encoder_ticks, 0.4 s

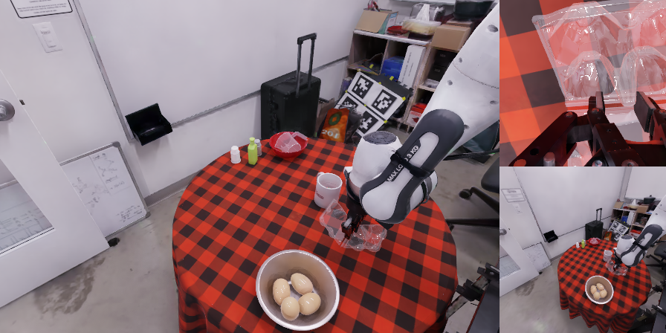R joints -11 42 1 -128 -5 169 -8, 504 -71 30, -1 1 -100, -4 100 1, 35. Camera 313 486 719, 59 -50 -63, -67 -74 -4
1924,2523,2061,593,1992,3973,1962,35

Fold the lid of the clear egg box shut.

1935,2541,2053,607,1991,3980,1968,36
